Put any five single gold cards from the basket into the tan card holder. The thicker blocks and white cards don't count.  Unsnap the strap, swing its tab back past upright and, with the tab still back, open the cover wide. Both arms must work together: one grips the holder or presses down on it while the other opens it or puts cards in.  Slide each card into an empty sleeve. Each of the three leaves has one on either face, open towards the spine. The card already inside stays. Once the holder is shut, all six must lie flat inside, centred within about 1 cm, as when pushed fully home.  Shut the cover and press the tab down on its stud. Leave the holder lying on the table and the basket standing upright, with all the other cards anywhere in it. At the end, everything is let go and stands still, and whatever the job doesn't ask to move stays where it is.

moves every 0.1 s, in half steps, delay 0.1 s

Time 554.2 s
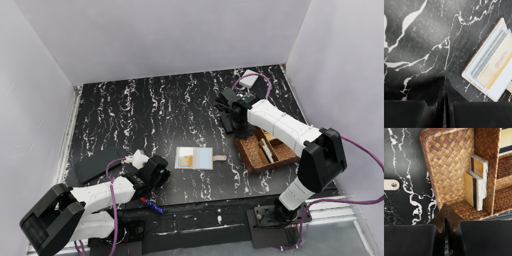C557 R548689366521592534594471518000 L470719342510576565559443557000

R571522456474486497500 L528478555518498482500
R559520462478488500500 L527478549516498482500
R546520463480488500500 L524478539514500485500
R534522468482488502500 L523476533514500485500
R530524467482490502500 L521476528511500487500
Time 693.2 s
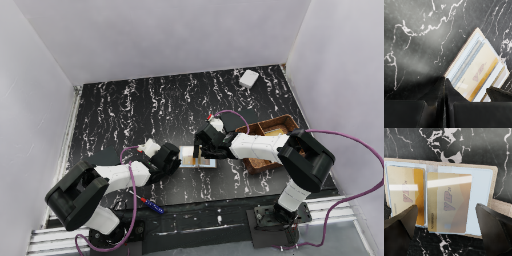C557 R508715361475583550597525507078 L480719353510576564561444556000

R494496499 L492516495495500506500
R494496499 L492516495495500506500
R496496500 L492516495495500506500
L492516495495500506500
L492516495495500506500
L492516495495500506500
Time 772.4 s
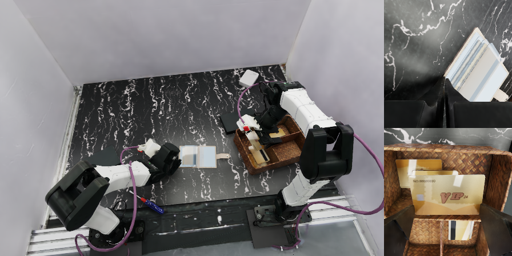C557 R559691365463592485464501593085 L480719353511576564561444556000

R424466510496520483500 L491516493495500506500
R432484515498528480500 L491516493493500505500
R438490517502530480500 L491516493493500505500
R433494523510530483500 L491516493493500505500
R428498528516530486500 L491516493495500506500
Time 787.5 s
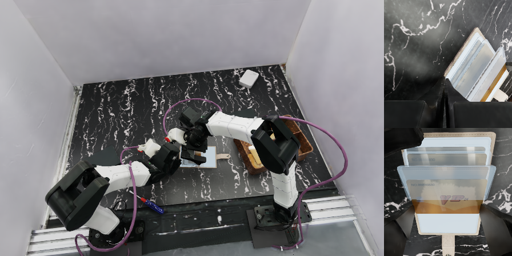C557 R500715359468595497501504600085 L480719353511576564561444556000

L490516495495500506500
L490516495495500506500
L490516495493500505500
R500500500500500498514 L491516493495500506500
R500500500500500498506 L491516493495500506500
R500500500500500498505 L491516493495500508500
L490516495495500506500
L490516495495500506500
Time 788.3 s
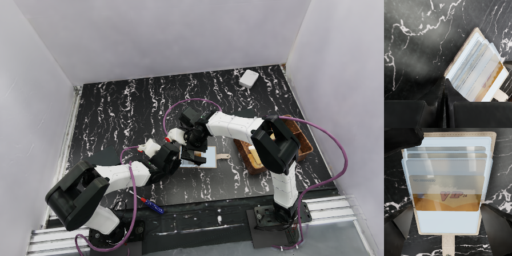C557 R500715358468595497501504600090 L480719353511576564561444556000

L489516495495498506500
L491516493493500505500
L490516495495500506500
R504496500 L490516495495500506500
R508490501 L491516493495500506500
R512480503 L491516493493500505500
R514470504 L491516493493500505500
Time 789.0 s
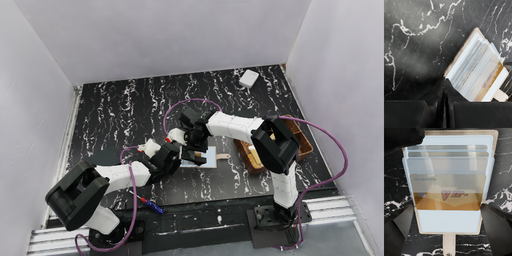C557 R500715358469595496501504600090 L480719353511576564561444556000

R513454506 L491516493495500506500
R513442507 L491516493495500506500
R507450507 L491516493495500506500
R506466505 L491516493493500505500
R506484503 L491516493493500505500
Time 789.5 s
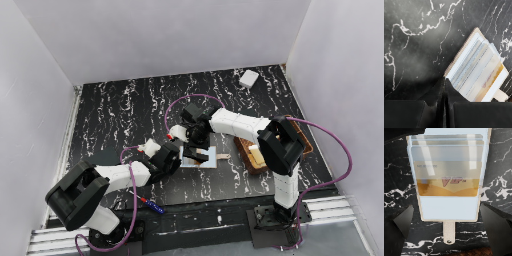C557 R502708358468595497501504600090 L480719353511576564561444556000

R504494502 L491516493495500506500
R502494504 L491516493495500508500
R502494504 L491516493495500508500
R500494504 L490516495495500506500
R500494504 L489516495493498505500
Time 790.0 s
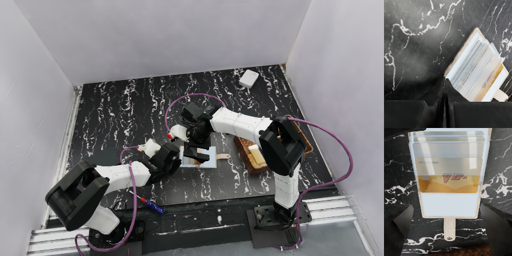C557 R503708358469595496501504600090 L480719353511576564561444556000

R498494504 L489516495493500505500
R498494502 L491516493495500506500
R498494502 L491516493495500506500
L491516493495500508500
L491516493493500505500
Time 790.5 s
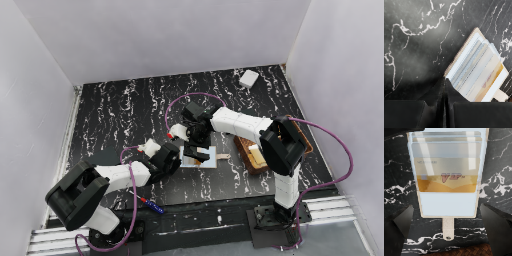C557 R503707359469595497501504600090 L480719353511576564561444556000

L491516493495500506500
L490516495493500505500
L491516493495500508500
R500502500497516506462 L491516493495500506500
R498502500497530510462 L491516493495500506500
R498502500496544514471 L489516495493498505500
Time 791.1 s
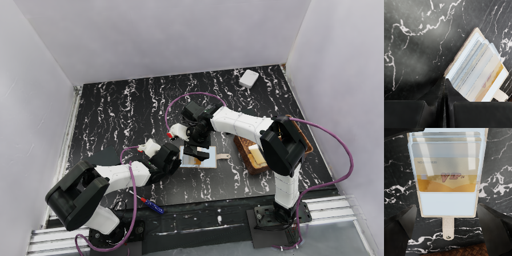C557 R502707359468595498503503600067 L480719353511576564561444556000

R498510498496552516500 L489516495495500506500
R496516498494556515500 L491516493495500506500
R494518503494558515500 L491516493493500505500
R493516507496560516500 L491516493493500505500
R493516509496562516500 L491516493495500506500
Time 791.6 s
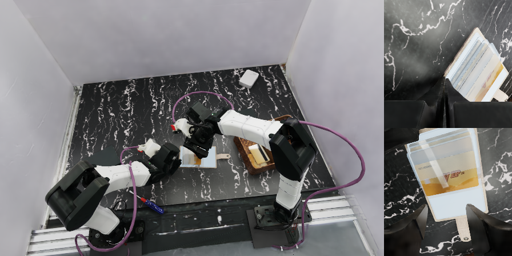C557 R502706358460592506531508595052 L480719353511576564561444556000

R495514510498562516500 L491516493495500508500
R493514511498562516500 L491516493495500508500
R493514511498562516500 L490516495493500505500
R493514511498562516500 L489516495493498505500
R493516511500562516500 L490516495495500506500
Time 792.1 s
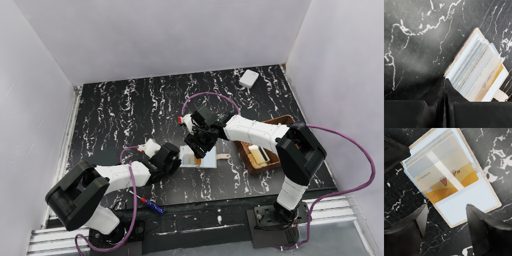C557 R502706358457589517557512581052 L480719353511576564561444556000

R493516511500562516500 L491516493495500508500
R491514511500562516500 L491516493495500506500
R489514509500560516500 L491516493495500506500
R487514507500560518500 L489516495493500505500
R489516507500560518500 L491516493493500505500
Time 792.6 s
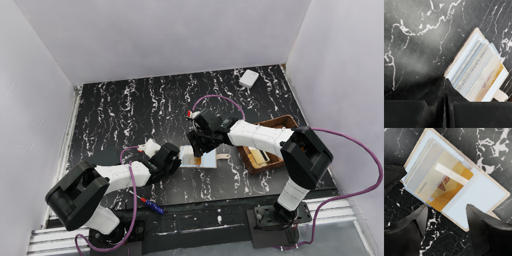C557 R502706359459586530581520555052 L480719353511576564561444556000

R491516507500560518500 L491516493495500506500
R491514509502560516500 L491516493495500508500
R493514507502560516500 L491516493495500508500
R493514507502562516500 L489516495493500505500
R495516508502556516500 L489516495495498506500
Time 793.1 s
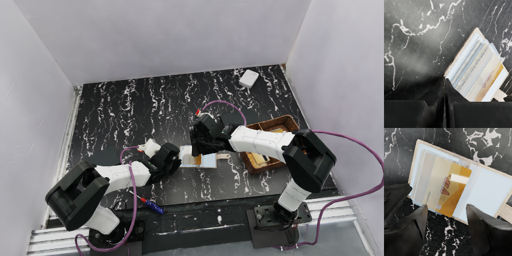C557 R502707359463584540592526530052 L480719353511576564561444556000

R497516510502552514500 L489516495495500508500
R497524510503538510500 L491516493495500508500
R497528508505526507500 L491516493493500505500
R497532506506516503500 L490516495495500506500
R498538504504510500500 L490516495495500506500
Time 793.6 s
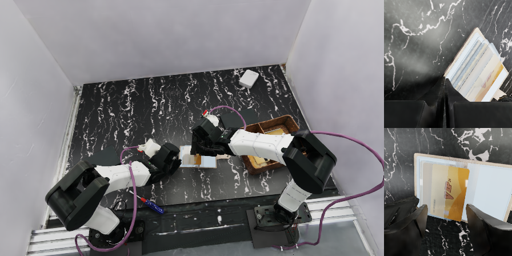C557 R501708360467582548594533509052 L480719353511576564561444556000

R496540502504508498500 L491516493495500508500
R498546502504506498500 L491516493495500508500
R500550500502506496500 L491516493493500505500
R502550498503506494500 L489516495493498505500
R502542498503506494500 L489516495495498508500
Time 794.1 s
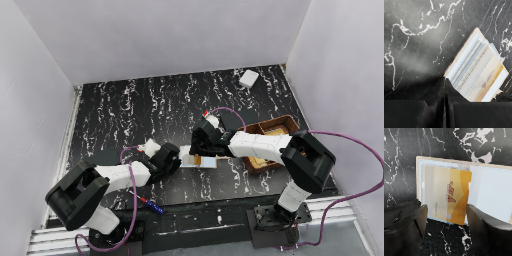C557 R500709360466580549593535508052 L480719353511576564561444556000

R502538498503504494500 L491516493495500508500
R504538498503504494500 L491516493495500506500
R506538499501504494500 L489516495493498505500
R506534499501504494500 L489516495493498507500
R502520500 L490516495495500508500
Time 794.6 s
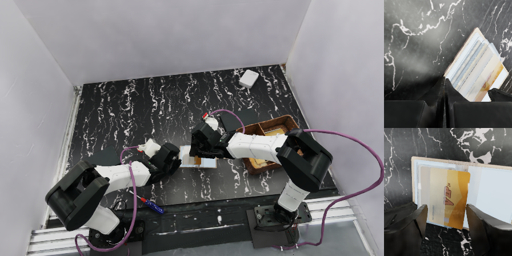C557 R500712360468581550594533507052 L480719353511576564561444556000

R500504502 L491516493493500507500
R498496504 L490516495495500506500
L489516495495498506500
L490516495495500506500
L491516493493500507500
